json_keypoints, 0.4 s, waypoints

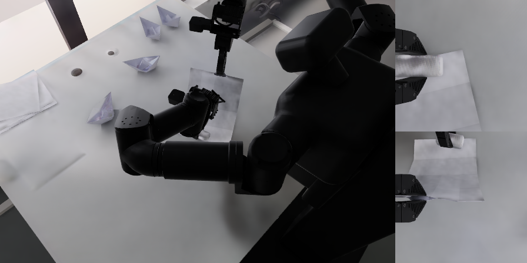R 403 -129 169, -3 8 -100, 45 -89 -9, 9. L 341 73 29, 4 2 -100, 25 -97 -1, 38. Camera -79 540 1041, 35 -39 -85, -74 -67 0
{"right": {"points": [407.0, -139.4, 288.8, 396.7, -116.5, 170.6, 409.6, -141.8, 168.1]}, "left": {"points": [336.0, 70.9, 149.0, 348.3, 45.2, 28.9, 333.8, 101.6, 29.4]}}

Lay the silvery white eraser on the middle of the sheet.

{"right": {"points": [407.7, -139.1, 289.2, 398.4, -119.9, 170.7, 407.3, -137.7, 168.8]}, "left": {"points": [332.0, 99.2, 209.9, 340.1, 90.4, 90.0, 337.3, 110.2, 90.1]}}
